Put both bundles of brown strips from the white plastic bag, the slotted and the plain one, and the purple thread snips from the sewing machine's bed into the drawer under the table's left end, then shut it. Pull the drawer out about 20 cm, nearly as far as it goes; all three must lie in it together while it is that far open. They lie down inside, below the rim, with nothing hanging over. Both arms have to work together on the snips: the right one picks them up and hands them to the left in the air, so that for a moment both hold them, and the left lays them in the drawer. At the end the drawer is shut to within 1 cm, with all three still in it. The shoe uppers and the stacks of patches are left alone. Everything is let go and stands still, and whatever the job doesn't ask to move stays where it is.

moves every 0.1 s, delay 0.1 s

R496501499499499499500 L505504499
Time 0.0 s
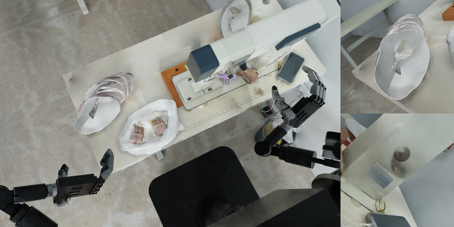C573 R621760360459536584411502455114e657759281 L408760278461537584591501542114e407744205

R494502500498498497500 L509508498500500502500
R492503499498497497500 L510510498e497501481
R492502499499498497500 L510510497499500502500e493498478
R494502500499498497500 L508508497
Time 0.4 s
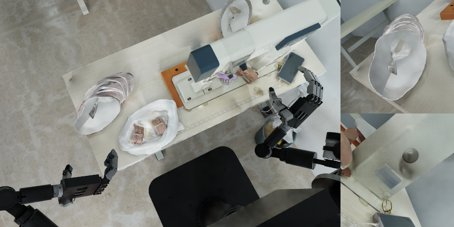C573 R617761359458541581413505452114e657759280 L412764277459535584591503542114e407745200

R494502500499498497500 L508509497499500502500
R493502500498498497500 L510509498499500503500e499500486
R492502499498498497500 L510510497e497499484
R492502499499497497500 L510510497500501502500
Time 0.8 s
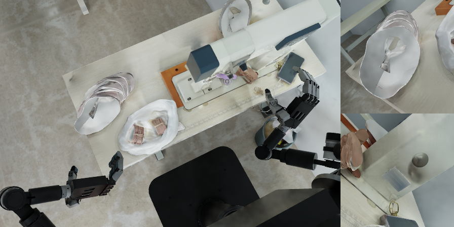C573 R612763358456546577415507448114e658759280 L417767276459535584591506542114e408746195

R494502500499498497500 L509509497
R494502500498498497500 L508508497499500502500
R493502499498498497500 L509509496499500503500
R493503499499498497500 L510509496
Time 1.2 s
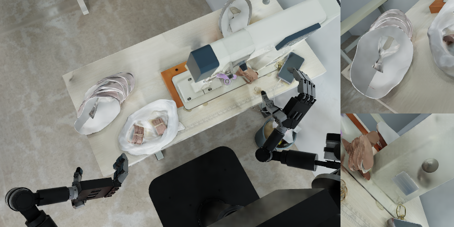C573 R609764358456550574417509445114e658759279 L421770275458533585591509541114e410747192

R492503500499498497500 L510509496499500502500
R494502500498498497500 L508508497499500503500
R494501500498498498500 L508509497
R492502500499498497500 L509510496500500502500
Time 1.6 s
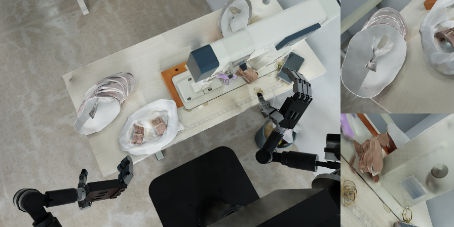C573 R605765357455555571420511441114e659759279 L425773274457533584590512541114e412749190

R492503500499497497500 L510510496499501503500
R493503499498497497500e502499496 L510510496499501503500e503501492
R494502500498498497500 L508508496
R494502501499498497500 L508509496499500502500
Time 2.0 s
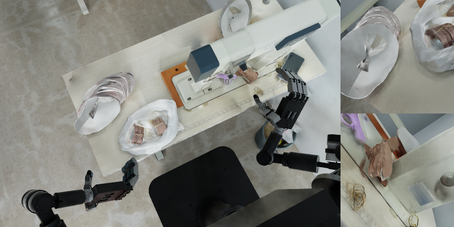C573 R601767356455559567423513437114e660759278 L430777272457531585590515540114e415750187

R493502500499498497500 L508510496499500503500
R493503500498498497500 L509510496499500503500
R493503500498498497500 L509510496499500503500
R494502500499498497500 L508508497500500503500
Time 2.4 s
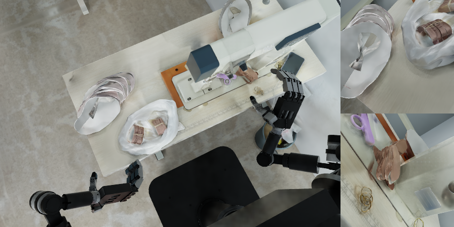C573 R598768355456564563426514434114e660759278 L434780271456530585590519540114e418751184

R494502500499498497500 L508509497499500503500
R493503500498498497500 L508511497499500503500
R492503501498498497500 L508512498500500504500
R492503501499497497500 L508512497499500504500
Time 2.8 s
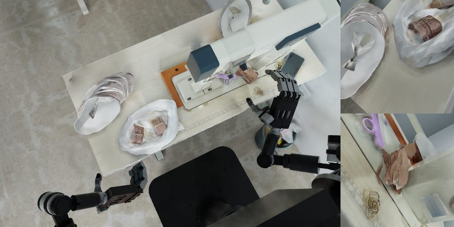C573 R594770354457568560429516431114e661759277 L437784270454528585589524540114e421752182

R494502501499498498500 L507510497499500503500
R494503501498498497500 L506510499500500503500
R493503501498497497500 L506512499500500504500
R493503501499498497500 L507513499499500505500
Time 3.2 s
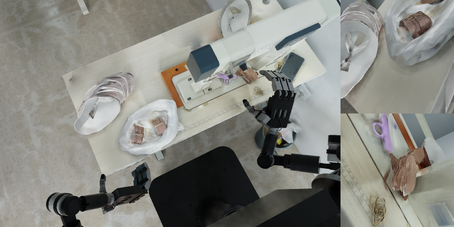C573 R589772354458572555434517427114e661759278 L441789269453525585587529540114e424753180

R493503501499498496500 L507513499499500505500
R493502501498498497500 L505511499500500504500
R494502501498498497500 L505512499500499504500
R493503502498497497500 L505514500500499505500
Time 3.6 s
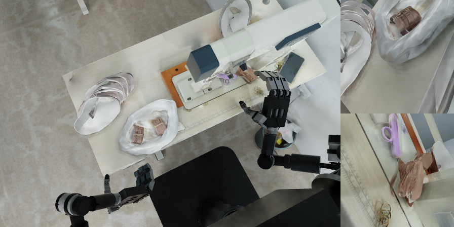C573 R585773353459576551438518424114e662758278 L444794269451522584585535540114e427754178

R493504503498497497500 L506513500500499505500
R493504502499497496500 L506513500500499506500
R494503502499498497500 L504512500500500505500
R494503503498498497500 L504512500501499506500
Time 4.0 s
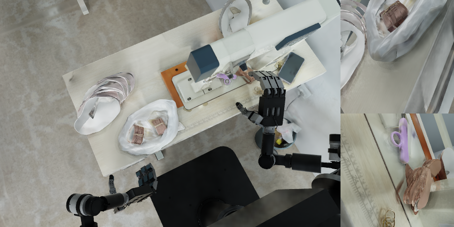C573 R582775353461579547442519421114e663758279 L446798270449518584582540541114e431755176

R492503504498497496500 L505514499501499507500
R492504505498497496500 L505514499501499508500
R493504504498497496500 L504514500501499508500
R496502504499498498500 L503510499501500505500
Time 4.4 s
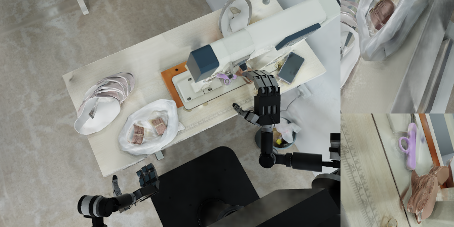C573 R578777353464583542447520417114e664758280 L449803270446510583576548544114e437755174

R495503506498498497500 L503509498502499507500
R492505509497496495500 L503511497503498510500
R491505510497495495500 L504511496503499510500e511498489
R496503508498498497500 L502507497502500506500e503498494
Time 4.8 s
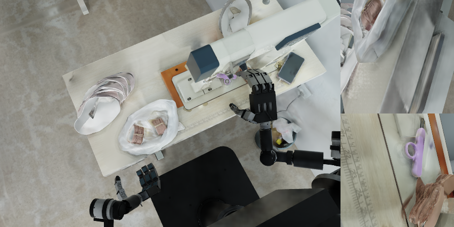C573 R574779355467587537454519413114e665758282 L451807269444500583569554548114e442755170

R497502508498498497500 L501505496502500507500
R495504512497496495500 L502506494503499510500
R494505513497495495500 L503506494504499510500
R497503510499497497500 L501504496503499506500
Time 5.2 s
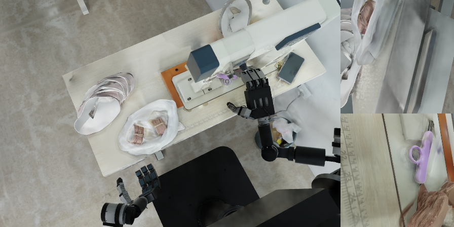C573 R571781358471591531461518410114e668757286 L451809268443488581561560552114e447754165

R498502511498498497500 L500503494503500506500
R497503513497497496500 L500503493504500509500
R497503513498496496500 L501503493503499509500
R498503512498497496500 L501502494503500507500e505497493
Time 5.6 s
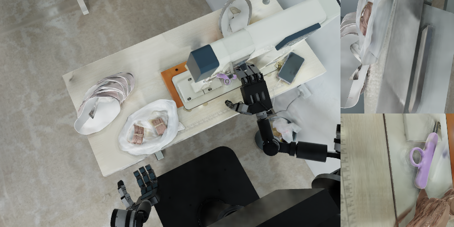C573 R569782361475593526467517407114e669757289 L451809266444478580554563556114e451752160

R498502512498498497500 L500502495503500506500e501497493
R498502511498498497500 L499502496503500506500
R499502511499498497500 L499501496502500506500
R500501510499498498500 L499501495502500506500
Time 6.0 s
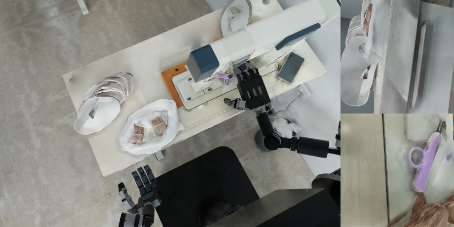C573 R567783365479595523472516405114e670756292 L451809264445470578548565559114e454751157

R500501510499498498500 L500501496502500505500
R500501509499498498500 L500501496502501504500
R500500507 L500501497501501503500
R501500507499500499500 L500502497501500503500
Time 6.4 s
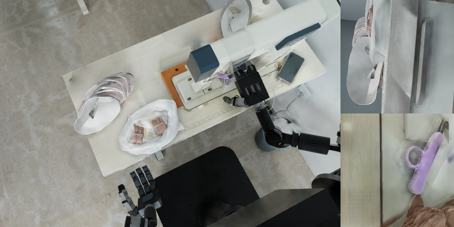C573 R566784367482596520476515404114e671756295 L451809263447464576544565562114e457750155

R501501508499499499500 L500501498501500503500
R501501508499499499500 L500501498501501503500
R501500507 L499501498501501503500
R501500506499500499500 L499501498501500502500
